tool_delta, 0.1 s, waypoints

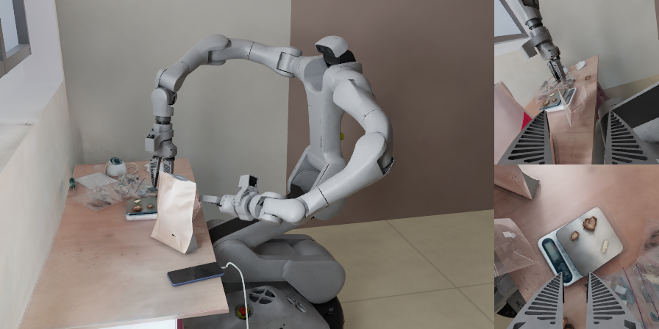R -327 746 1817, -7 99 -10, -93 -3 36, 43. L -106 716 1580, -54 32 78, 81 46 37, 103. Base. Camera 834, 0 34 94, 100 0 0

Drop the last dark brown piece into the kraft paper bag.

R495501497500500492501 L500500500500499500501 B500500500
